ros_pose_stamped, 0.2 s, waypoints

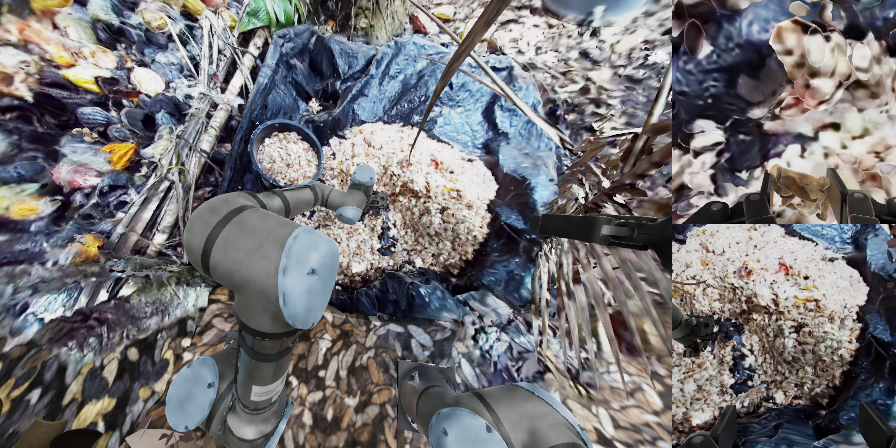R 372 -345 522, 47 -1 -88, -2 -100 0, 88. L 606 -44 -8, 0 0 -100, -100 2 0, 43. Camera 226 -38 807, 37 11 -92, 13 -99 -7
right_pose: {position: {x: 0.3718, y: -0.3448, z: 0.5216}, orientation: {x: 0.970, y: -0.010, z: 0.243, w: 0.002}}
right_gripper: {position: 0.0876}
left_pose: {position: {x: 0.6065, y: -0.0441, z: -0.0083}, orientation: {x: -0.699, y: 0.715, z: -0.001, w: 0.001}}
left_gripper: {position: 0.0428}

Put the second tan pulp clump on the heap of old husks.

right_pose: {position: {x: 0.3718, y: -0.3449, z: 0.5216}, orientation: {x: 0.970, y: -0.010, z: 0.243, w: 0.002}}
left_pose: {position: {x: 0.6241, y: 0.0161, z: 0.0887}, orientation: {x: -0.654, y: 0.756, z: -0.012, w: 0.021}}
left_gripper: {position: 0.0017}
